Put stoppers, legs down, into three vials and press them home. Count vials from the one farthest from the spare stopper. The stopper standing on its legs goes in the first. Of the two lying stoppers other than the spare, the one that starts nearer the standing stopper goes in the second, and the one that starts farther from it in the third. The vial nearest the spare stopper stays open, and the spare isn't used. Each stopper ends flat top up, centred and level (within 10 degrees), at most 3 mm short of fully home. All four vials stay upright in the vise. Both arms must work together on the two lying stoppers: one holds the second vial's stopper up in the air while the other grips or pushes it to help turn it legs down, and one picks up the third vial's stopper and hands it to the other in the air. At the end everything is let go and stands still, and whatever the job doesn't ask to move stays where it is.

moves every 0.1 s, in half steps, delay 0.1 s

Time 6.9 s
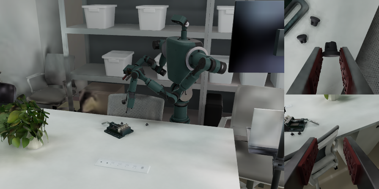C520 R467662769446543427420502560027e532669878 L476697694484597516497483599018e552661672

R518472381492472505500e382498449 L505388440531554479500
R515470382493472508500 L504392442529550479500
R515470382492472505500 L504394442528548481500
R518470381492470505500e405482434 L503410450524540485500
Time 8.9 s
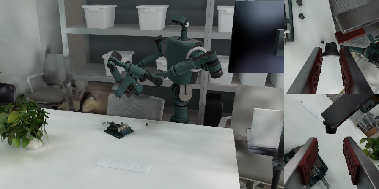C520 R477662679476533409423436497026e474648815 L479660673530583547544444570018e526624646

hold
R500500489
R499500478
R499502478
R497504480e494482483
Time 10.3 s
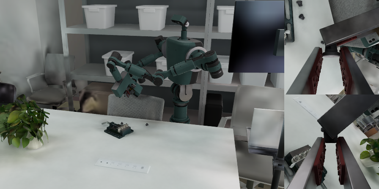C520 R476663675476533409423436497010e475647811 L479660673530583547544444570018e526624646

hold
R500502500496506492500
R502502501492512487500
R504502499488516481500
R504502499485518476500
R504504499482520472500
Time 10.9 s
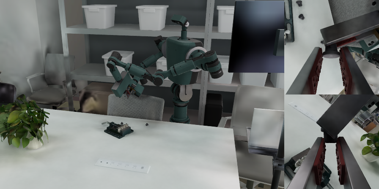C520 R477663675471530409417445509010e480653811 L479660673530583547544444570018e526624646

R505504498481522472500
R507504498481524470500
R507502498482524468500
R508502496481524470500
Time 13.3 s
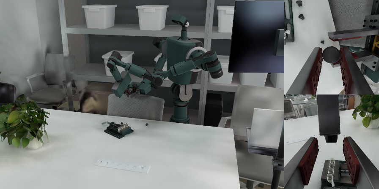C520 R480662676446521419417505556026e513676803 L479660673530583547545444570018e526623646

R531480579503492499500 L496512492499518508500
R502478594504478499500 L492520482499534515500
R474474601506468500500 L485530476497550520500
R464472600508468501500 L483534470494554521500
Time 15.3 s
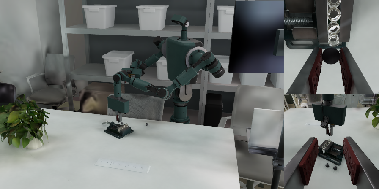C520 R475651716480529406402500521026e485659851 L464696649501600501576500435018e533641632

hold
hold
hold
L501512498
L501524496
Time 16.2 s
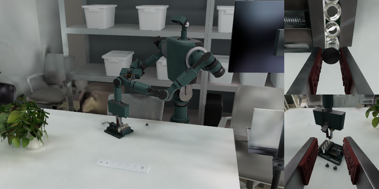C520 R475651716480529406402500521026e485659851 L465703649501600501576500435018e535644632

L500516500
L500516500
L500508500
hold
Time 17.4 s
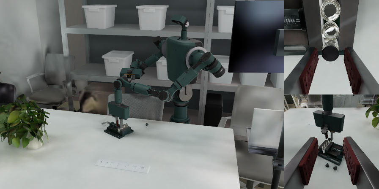C520 R475651716480529406402500521026e485659851 L465704649501600500575500434028e535645632

L500492500500500500480
L500498500500500500480
L500502500500500500493
L500506500
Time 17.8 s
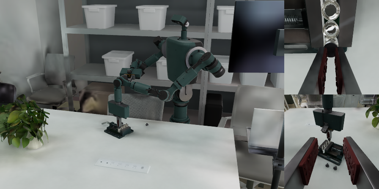C520 R475651716480529406402500521026e485659851 L465703648501600500575500434007e535644631

L500510500
L500512500
L500512500
L500510500
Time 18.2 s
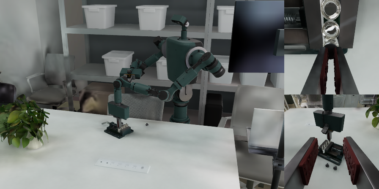C520 R475651716480529406402500521026e485659851 L465705648501600501576500435005e535645632

L502504501
L500500500
hold
hold
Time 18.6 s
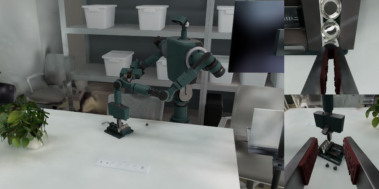C520 R475651716480529406402500521026e485659851 L465706648501600500576500435005e535645632

L501502503
L499506502
L499506502
L500500500
hold
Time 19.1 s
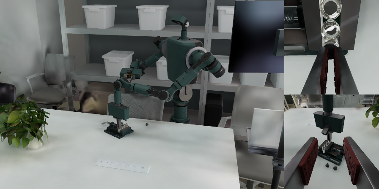C520 R475651716480529406402500521026e485659851 L465706648501600500576499434005e535645632

hold
L502498501
L502496501
L502496501
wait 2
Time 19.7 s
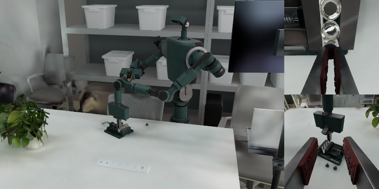C520 R475651716480529406402500521026e485659851 L465705648500600500575500434005e535645632

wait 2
L500482500
L500462500
L498468516503474503523
L498482533509450505523
L499494544512442507509
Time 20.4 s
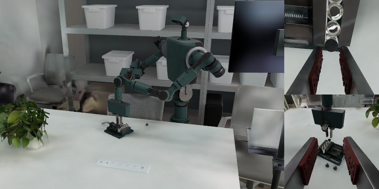C520 R475651716480529406402500521026e485659851 L465700650499600502584502446023e535646632

L498500546512438509500
L500502547512438509500
L500504547512436509500
L500504547512436509500
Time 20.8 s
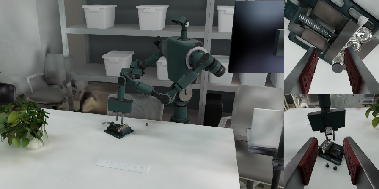C520 R475651716480529406402500521026e485659851 L464700660490599508599511493028e539653639

L499502549512436509500
L499502549512436509500
L500504547512436509500
L500504547512436509500
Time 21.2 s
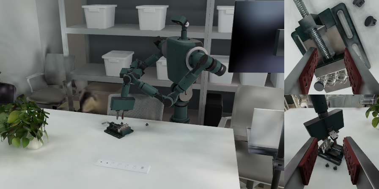C520 R475651716480529406402500521026e485659851 L464700670479597508589516544028e545660650

L499502549512436509500
L501502549512436509500
L500502547512436509500
L501508545511442506500
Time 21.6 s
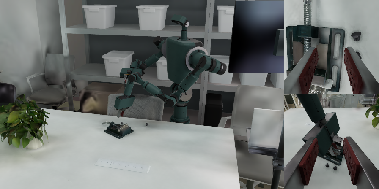C520 R475651716480529406402500521026e485659851 L464700681467595502548515586028e551664665

L500512542511448506500
L501532532505470504500
L501548526501490503500
L501542515
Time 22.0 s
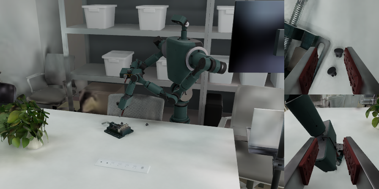C520 R475651716480529406402500521026e485659851 L463706689464593498525511596028e555665673

L501530509
L501514504
hold
hold
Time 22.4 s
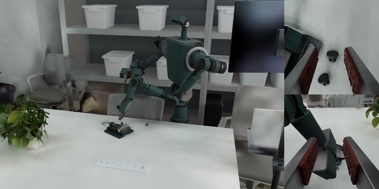C520 R475651716480529406402500521026e485659851 L464710690465594498525511596028e557666673

hold
L501514498
L501528496
L501530496
L501526498
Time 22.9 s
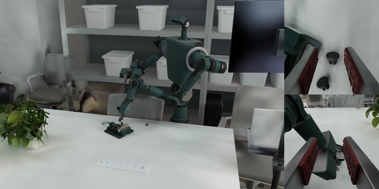C520 R475651716480529406402500521026e485659851 L463714690464593498525511596028e557667673

L502522501
L500520500
L501510498
hold
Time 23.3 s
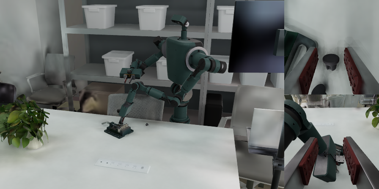C520 R475651716480529406402500521026e485659851 L464718690464593498525511596028e558668672

hold
hold
L500500500500498500484
L500500500500498500484
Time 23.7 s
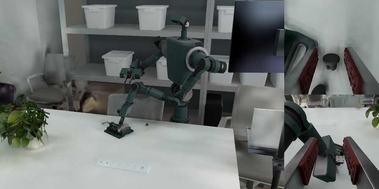C520 R475651716480529406402500521026e485659851 L464718690464593498524511596023e558668672

L500500500500500500493
L500500500500500500495
L500500500500500500495
L500500500500500500494
R505500493499506491500 L500500500500500500505
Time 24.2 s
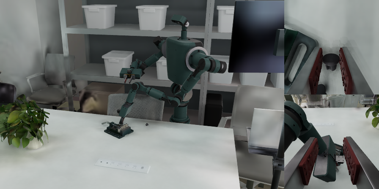C520 R475651716480529406402500521026e486660849 L464718690464593498524511596017e558668672

R508500484498512482500
R516500468493522466500 L500484500
R522502457490532452500 L501466498503500499500
R526500452489536449500 L513436488516498486500
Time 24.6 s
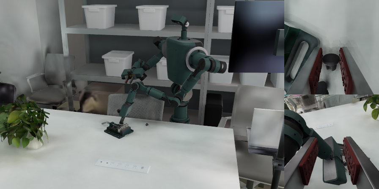C520 R478651710472531409410525536026e493668837 L464716689465594498524511597017e556666672

R527500448488536447500 L522408476529498479500
R528500446488536447500 L522394470533498478500
R527498448488538447500 L524390470534498476500
R529498449488538445500e599510379 L524386470535498474500
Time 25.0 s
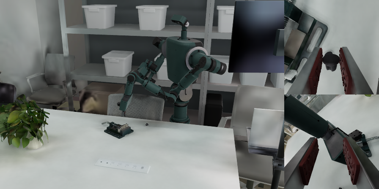C520 R483651699460537416442561554026e510676811 L470695683483596521521483596017e548658670

R527500448489536447500e599496387 L524386468537498475500
R527500448488536447500 L522392470533498478500
R529500451488536445500 L519398471531498479500
R518506451492528457500 L515416476525500484500
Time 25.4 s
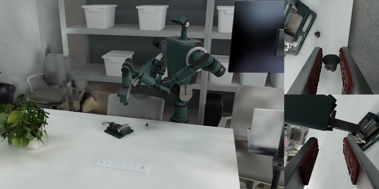C520 R488651689455547424484580558026e526675792 L475674678498590543515458589017e538646666

R507510451494520470500 L511430481520500486500
R489520454497510486500 L509452486514498490500
R475530453499502497500 L505470491508500495500
R478524467 L501486496
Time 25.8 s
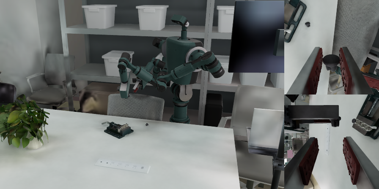C520 R488655679455552428506583556026e534670781 L477661674506584555510445583017e532637660

R487516478e503494492 L499496497
R493508489e506496494
hold
hold
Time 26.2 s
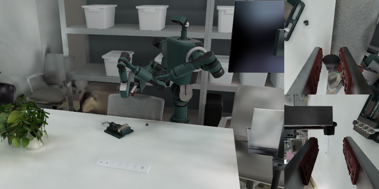C520 R485658675455553428507583556026e533669780 L478660674507583555510444582017e532636659

hold
R492504493
R486508486501502498500
R488508485
R490508486
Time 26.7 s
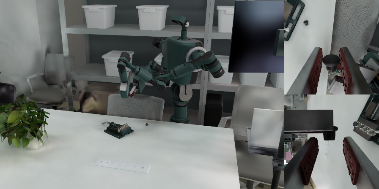C520 R483660673454553429507582556026e532668779 L478660674507583555510444582017e532636659

R494506494500500500481
R499500497500500500481
R500500500500500500494
hold
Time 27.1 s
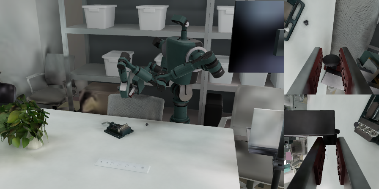C520 R482660672454553429507582556011e532668779 L478660674507583555510444582017e532636659

hold
hold
R500500500498500499504
hold
R500500500500500500490
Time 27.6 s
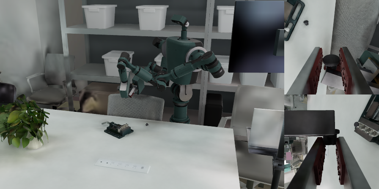C520 R482660672454553428507582556011e531668779 L478660674507583555510444582017e532636659

R500500500500500500504
R500502500502490513500
R499504502504480529490
R499506504504472542490
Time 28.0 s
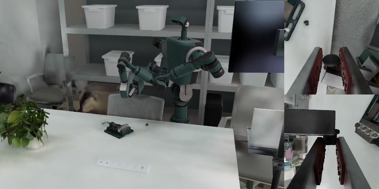C520 R482661672455549426495582557011e528670783 L477660674507583555510444582017e532636659

R498506506506468549504
R495508507506464553500
R494510506507460558490
R494508506508460560490
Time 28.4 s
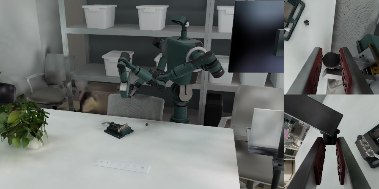C520 R481662672460534415448568552011e517674796 L478660674507583555510444582017e532636659

R492506505507460562504e424494568
R489506507507460562500e419482564
R489506507506460560490
R490504505506462553490
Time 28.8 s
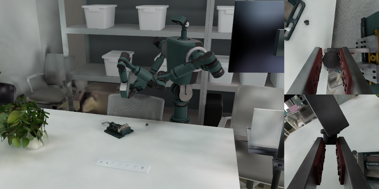C520 R480663673475523406410531531011e499670810 L478660673507583555509444583017e532636659

R490504505508466550504
R490502503506472543500
R491500501504478536490
R495500502501488520490
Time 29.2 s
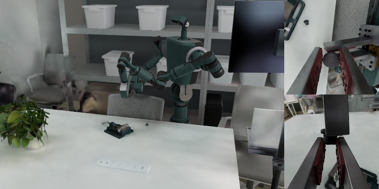C520 R479663674490521403401499510011e484661816 L478660674507583555509444583017e532636659

R497500501501498504504
hold
R500500500500500500490
R500500500500500500515
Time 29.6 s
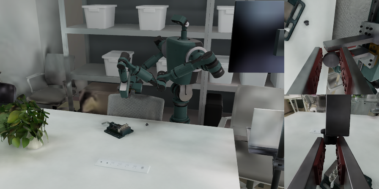C520 R479663674490521403400496509011e482658817 L477660674507583555509444582017e532636659

R499500502500500500516
R500500500500500500508
hold
hold
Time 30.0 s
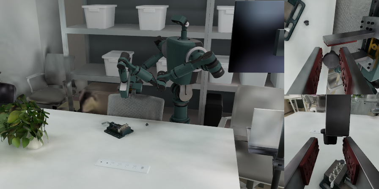C520 R479663674490521403400496509025e482658819 L477660674507583555509444582017e532636659

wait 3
R501498515
R504494531
R502488560 L499504497499510504500
R503480586 L498510495497520508500
R494472598503506497500 L496520488495538513500
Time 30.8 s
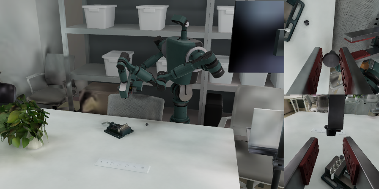C520 R480660686491521403400496509025e480657828 L478661673509584554517445582017e531635657

R485470601508512495500 L494528481493556519500
R483472594508512496500 L493530478493560519500
R486472586505510498500 L491530478491560518500
R487478572506508496500 L491530478491562520500
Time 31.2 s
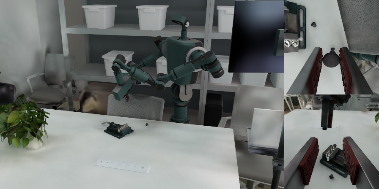C520 R478655704485526405401498516025e478653843 L476667670518587545555453569017e530633650

R490482556503506497500 L491530478492562521500
R493488538e510498531 L491532478491562520500
R495492526503502499500 L493532478491562520500
R498496512 L493530478492562521500
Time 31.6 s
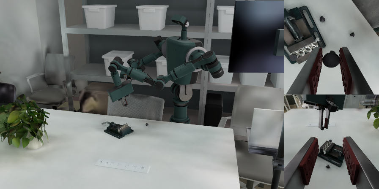C520 R476651715482529406402500519025e479650853 L474674665522593529588469535017e528631645

L491532478492562521500
L490534479491562520500
L490534479491562520500
Re507510498 L492534480491560520500
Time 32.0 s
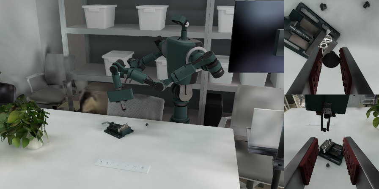C520 R475651716481529406402500520025e478649854 L472681661517598514598485489018e529635642

Re507510498 L493534478491560520500
L492536480493560519500
L492536480493558519500
L494540483494538511500
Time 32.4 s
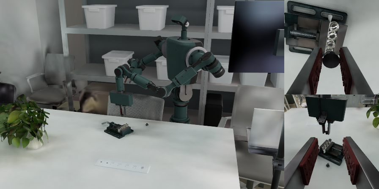C520 R475650716481529406402500520025e479650854 L470689656503600502580499440017e533643637

L495546485496516505500
L497538490499506502500
L499530491
L499514496
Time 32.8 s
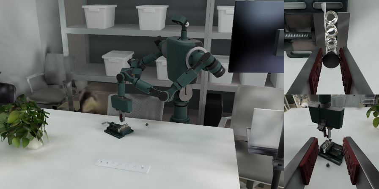C520 R475651716481529406402500520025e479650854 L469697654501600500575499434017e536647634

hold
hold
hold
L500512500
L502524501
